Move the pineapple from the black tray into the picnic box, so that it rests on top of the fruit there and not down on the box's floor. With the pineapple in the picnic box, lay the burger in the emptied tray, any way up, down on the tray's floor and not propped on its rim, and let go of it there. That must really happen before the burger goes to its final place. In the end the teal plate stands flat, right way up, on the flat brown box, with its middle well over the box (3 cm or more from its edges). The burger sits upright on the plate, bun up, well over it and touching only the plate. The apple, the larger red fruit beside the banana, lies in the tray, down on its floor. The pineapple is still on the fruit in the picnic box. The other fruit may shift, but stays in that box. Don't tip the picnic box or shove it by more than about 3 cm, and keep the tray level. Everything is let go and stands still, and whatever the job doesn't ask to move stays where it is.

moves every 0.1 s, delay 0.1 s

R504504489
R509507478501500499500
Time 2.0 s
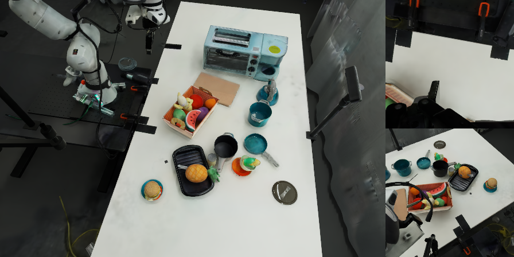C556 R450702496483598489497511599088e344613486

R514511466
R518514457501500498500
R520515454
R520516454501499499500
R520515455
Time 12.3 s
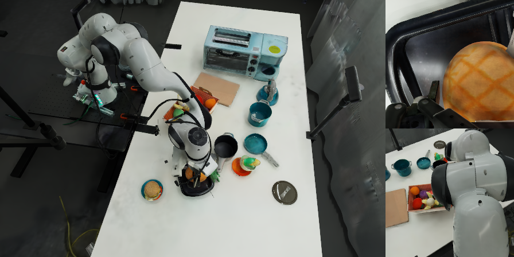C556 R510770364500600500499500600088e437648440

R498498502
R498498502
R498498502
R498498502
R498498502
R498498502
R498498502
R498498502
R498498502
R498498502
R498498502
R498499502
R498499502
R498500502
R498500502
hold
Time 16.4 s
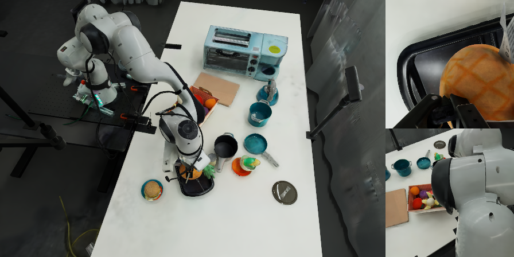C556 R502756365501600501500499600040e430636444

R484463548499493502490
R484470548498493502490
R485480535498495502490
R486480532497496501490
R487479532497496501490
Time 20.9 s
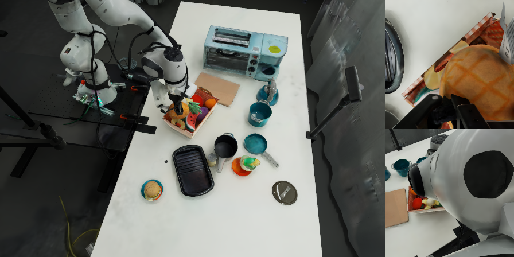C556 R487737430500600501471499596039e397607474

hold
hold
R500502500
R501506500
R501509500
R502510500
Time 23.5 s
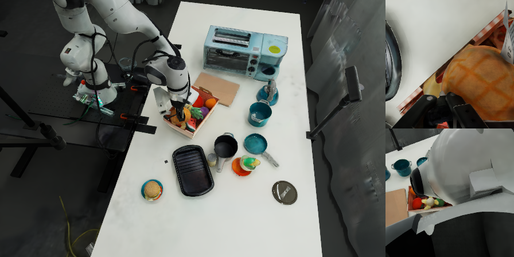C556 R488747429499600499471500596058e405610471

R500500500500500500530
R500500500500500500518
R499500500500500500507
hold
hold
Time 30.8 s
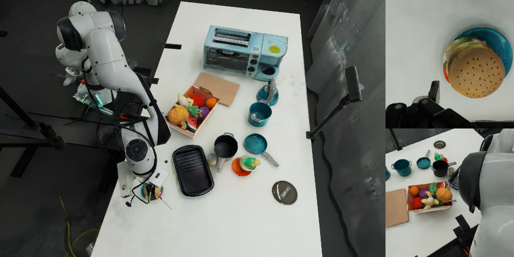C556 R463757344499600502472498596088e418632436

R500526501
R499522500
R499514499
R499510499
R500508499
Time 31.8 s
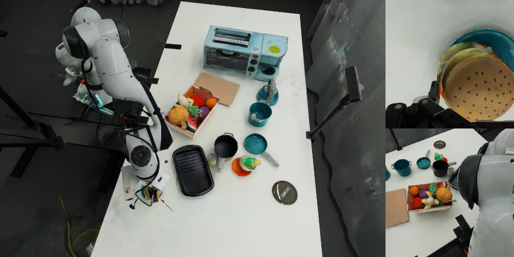C556 R463769345499600502472497596088e421637433

R500504498
R500502497
R500501497
R500501497
R500501499
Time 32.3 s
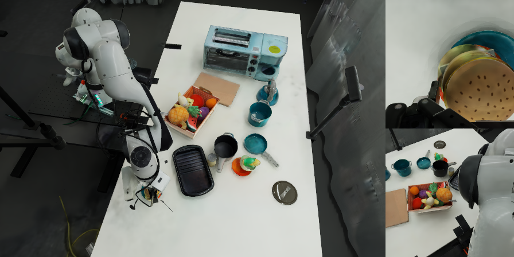C556 R463770345499600502472498596088e422637433

hold
R499501502
R499500502
R499500502
R499499502
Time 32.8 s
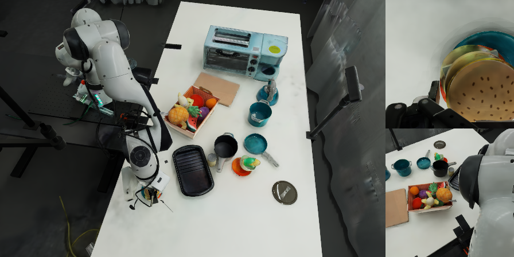C556 R463770345500600500472500596088e421637433

R500498501
R500498501
R500498501
R500498501
R500498501
R500498501
R500498501
R500498501
R500498501
R500498501
R500498501
R500498501
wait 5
R500500500501500500460
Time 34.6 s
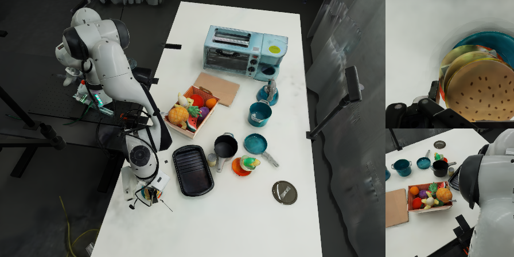C556 R463770345500600500472500596088e421637433

R500500500501500500460
R500500500501500500460
R500501500501500500460
R500501501501500500460
R500501500501500500460
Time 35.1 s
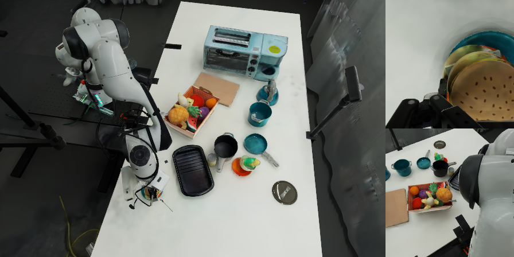C556 R463770345500600500472500596073e421637433

hold
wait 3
R500490499
R501480499
R514473503
R527467506
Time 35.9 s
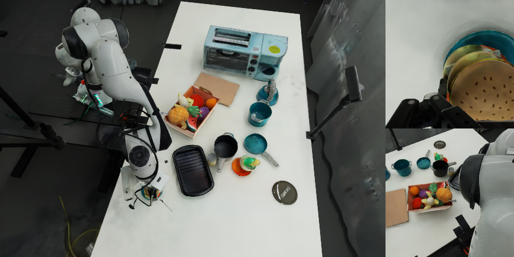C556 R463768346500600502472498596073e421636433

R538471510
R544477513
R546485514498501503490
R545490512497502503490
R543493510497502504490
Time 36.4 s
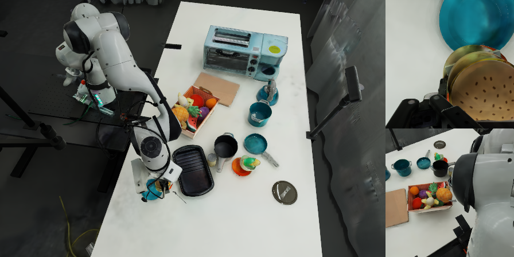C556 R477759352503600504470497595072e422634437

R542495507497502504490
R542499506497502504490
R544502504497502504490
R544508503496502504490
R544511502496502504490
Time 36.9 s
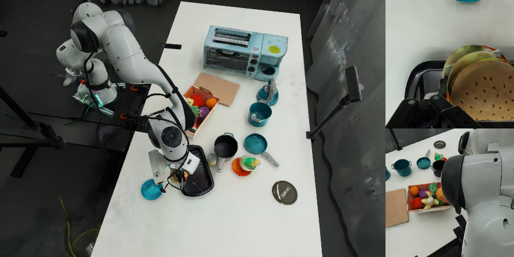C556 R493756359503600505470496595072e426635440

R532512497496502504490
R526518495496502504490
R521522493496502504490
R519524493496502504490
R516521492496502503490
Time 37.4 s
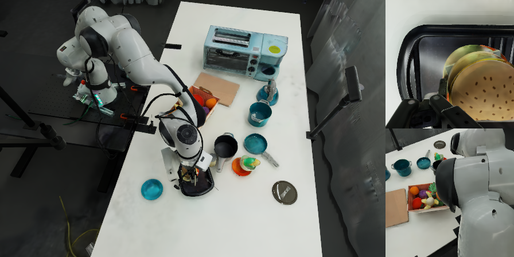C556 R504760363502600505470496595072e431640440

R512520491496502503490
R509518490495503503490
R507517489495503503490
R507516489495503502490
R507516489495502502490
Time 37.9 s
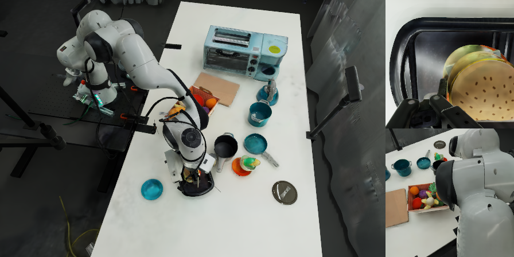C556 R506764364501600506470495595072e434644439

R507516489495502502490
R507517489495502502490
R507515489494502501490
R508512488494502501490
R507510489494502501490
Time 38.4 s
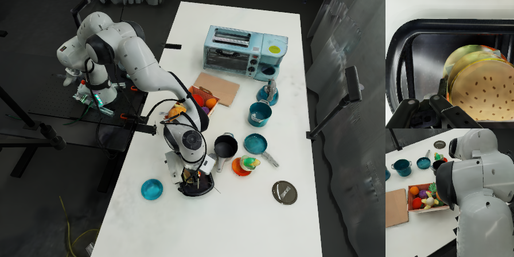C556 R506767364500600506470495595072e434645439

R507508489495502501490
R507507489495502501490
R507507489495502501490
R506507491495502501490
R504506494497501501490
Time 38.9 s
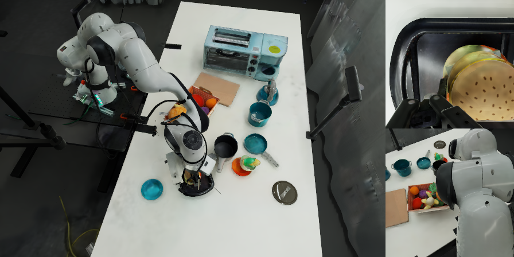C556 R507769362500600503471498596072e435646438

R502503497
hold
R499499499
R498499500
R497499500
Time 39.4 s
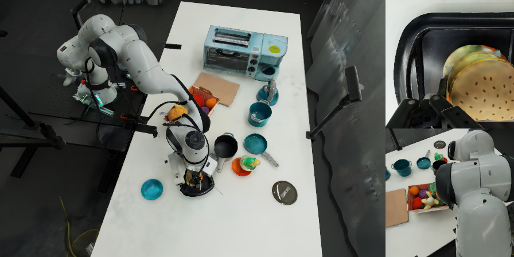C556 R508770361500600501471499596072e436648438

R497499500
R498499500
R499499501
R499499502
R499499502
R499499502
R499499501
R499499501
R499499501
R499499501
R499499501
R499499501
R499499501
R499499501500500500516
R499499501500500500516
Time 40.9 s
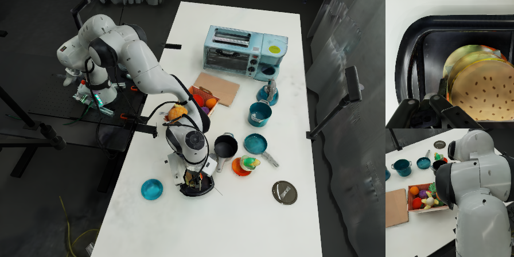C556 R508770361500600501471499596072e436648438

R499499501500500500516
R499499501500500500511
hold
hold
hold
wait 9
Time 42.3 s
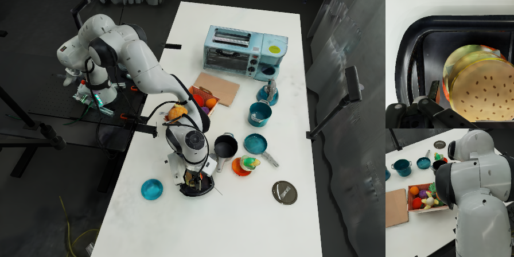C556 R508770361500600501471499596088e436648438

hold
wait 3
R501490500
R501480500
R491471499500502500500
R480465499500504501500
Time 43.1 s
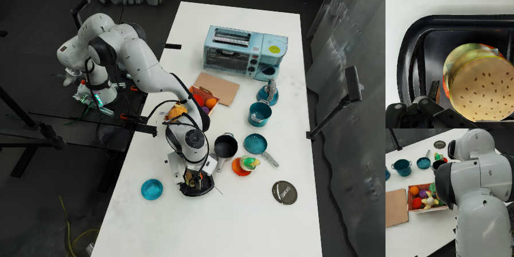C556 R508767361500600501471499596088e435646439

R467473499501511501460
R458483500501518501460
R453496501501521500460
R453504502501521499465
R455508501500521498479
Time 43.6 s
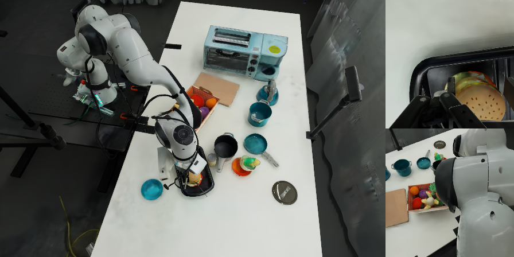C556 R492759359497600501489499599046e429637441

R457509500500521497490
R459509499500521497500
R461507498500520496500
R474504498499515496500
R479503498499515496500
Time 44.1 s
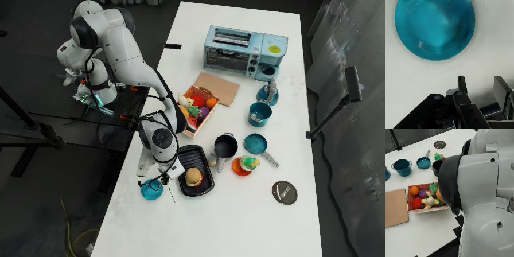C556 R474763358496600501513499599036e425632442

R483503498499515496500
R485503498499515497500
R488503497499513497500
R491504496499510497500
R494504496499507496500
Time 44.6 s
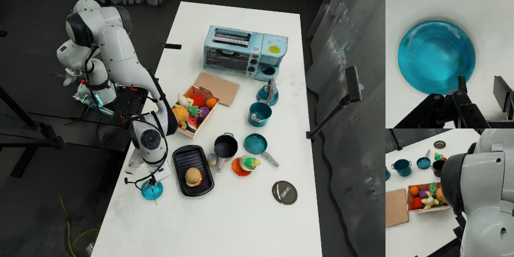C556 R466765358496600501527500596036e423631442

R497504496499505496500
R497504496499504496500
R498504496499503496500
R498504495499503496500
R499504495499502496500
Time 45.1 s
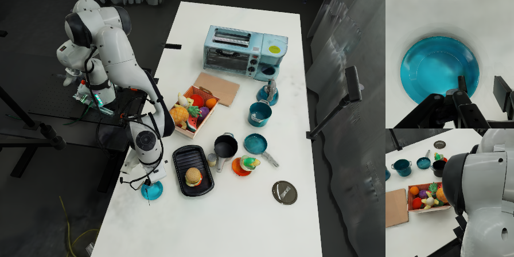C556 R463767358497600501531500595036e423631442

R502502495499502496500
R504501495499501496500
R506500495499501496500
R507500495500501496500
R507499495500501497500
R507499495500501497500
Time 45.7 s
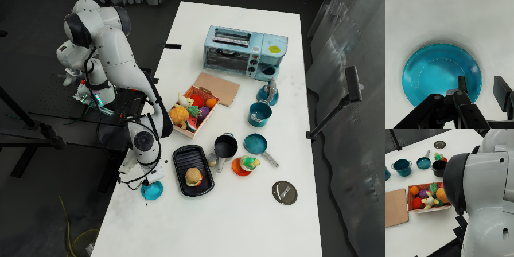C556 R462768358497600501532500595036e422631442

R506499495499500497500
R506500495
R504500497
R502500498
R501500498
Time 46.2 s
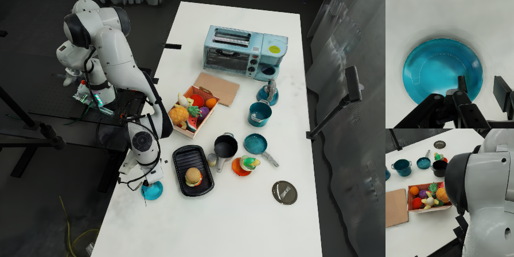C556 R463768357500600501533499594036e422631441

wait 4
R500504501
R500507501
R500508501
R499511500
R498514500
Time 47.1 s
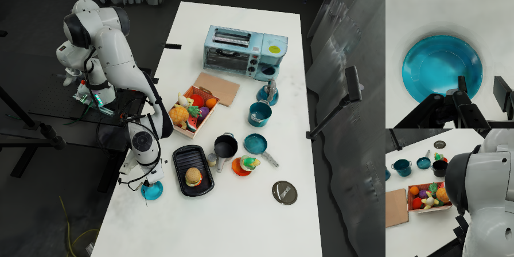C556 R464767357500600501532499595036e422631441

R497515499
R497517499
R498517498
R498517498
R499516498
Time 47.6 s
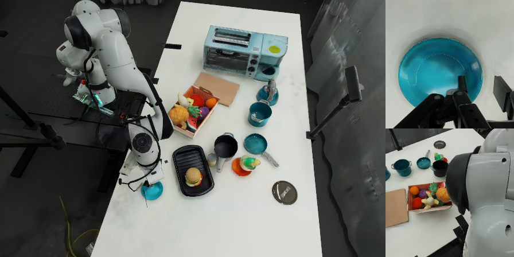C556 R463770357500600501532499595036e423632440

R499516497
R499516497
R499516497
R499516496
R499516496
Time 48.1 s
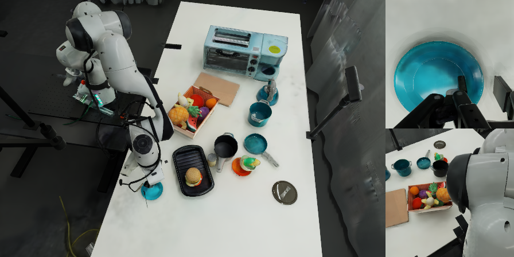C556 R463773358500600501532499595036e423633439

R499517496
R500517496
R500518496
R500521496
R500500500500500500500
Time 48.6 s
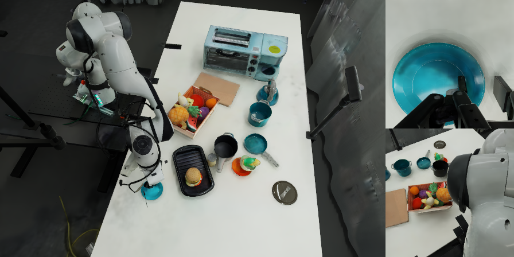C556 R463774357501600501533499595036e423634439

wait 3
R500499501
R500498501
R500498501500500500464
R500498501500500500464
R499498501500500500466
R499499501500500500481
R499500502500500500488
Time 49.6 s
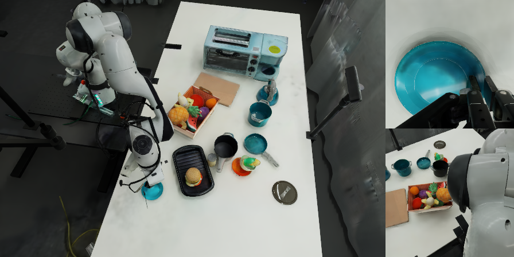C556 R464773357501600501532499595012e423633439

R498500502500500500488
R498500502500500500488
R498500502
R498500502
R498500502
R498500502
R498500502
R498500502
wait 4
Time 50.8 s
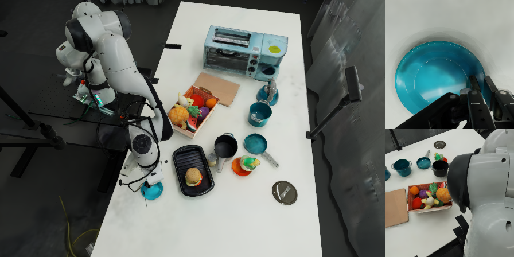C556 R463773358501600501532499595011e423633439

hold
R500489499494500503490
R500477498487500506490
R500465499480500509490
R502455502476501511490
R509450516479498509491
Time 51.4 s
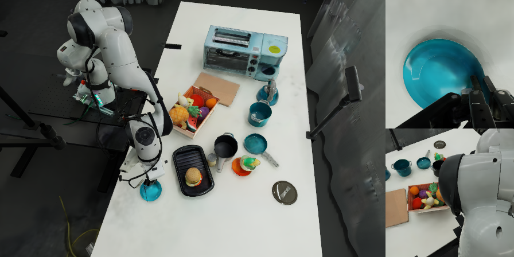C556 R462767356494599485531516594007e424629447

R514449526483494506493
R520450541489489502494
R523451551494485500494
R525451559497483499494
R527449562498482498494
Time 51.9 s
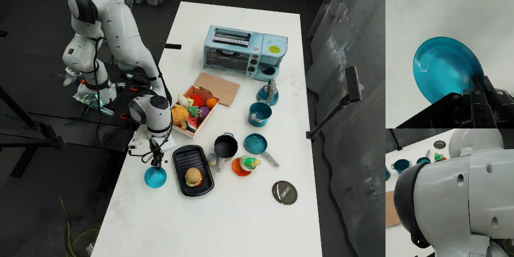C556 R468753368492595470517531594006e421620462

R527448563499481498494
R526448564500481498494
R526448563501482499494
R526447561500482498494
R523452552499484498494
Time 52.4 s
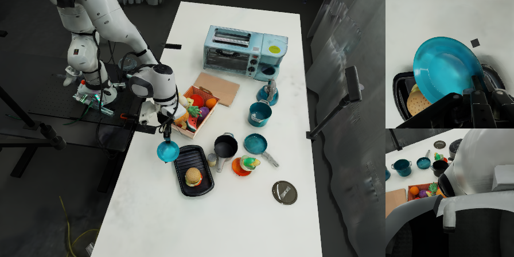C556 R479738393501595469491531595006e402610469

R521457545499486498494
R518462538498488499494
R513469524498491500494
R514472523497491500494
R516473525497490500494
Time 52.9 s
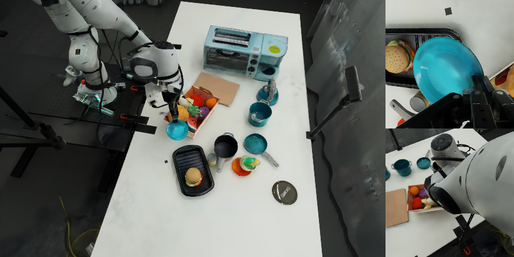C556 R485728412508596472474529592006e387606470

R518472530497488500494
R514475522497491500494
R514475523497490500494
R515476525496488500494
R518476530496486500494
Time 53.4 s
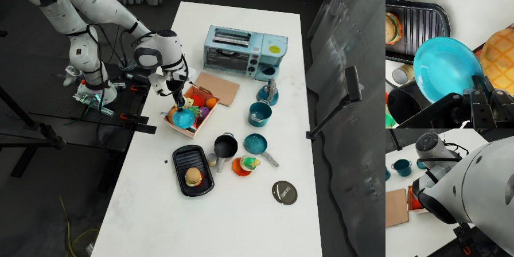C556 R491723425512596474461529588006e383606471

R520477534497486500494
R521479536497486500494
R521480535497486499494
R521483536497487499494
R521485537498487499494
